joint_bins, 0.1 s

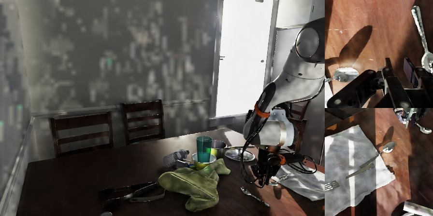R joints -30 24 -16 -135 18 159 -21, 387 340 57, 3 1 -100, -77 64 -1, 26. Camera -574 190 586, 78 59 -22, 60 -80 2

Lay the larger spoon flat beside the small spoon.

128 131 125 132 130 125 138 74
